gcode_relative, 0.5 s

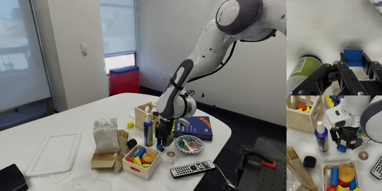R 586 -114 22, 12 19 -98, -92 40 -4, 32. Camera 155 523 610, 60 -71 -36, -77 -64 -3

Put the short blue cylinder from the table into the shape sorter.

G91 G1 X15.0 Y-36.7 Z86.6 A-0.8 B-0.7 C-3.1 S0.0
